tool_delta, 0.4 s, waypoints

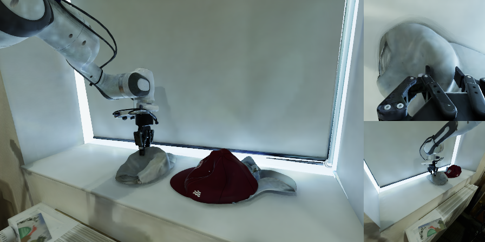R -173 280 719, -5 98 -19, 26 20 95, 45. Camera 339, -1 21 98, 100 5 0

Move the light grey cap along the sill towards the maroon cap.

R499507502499500503462
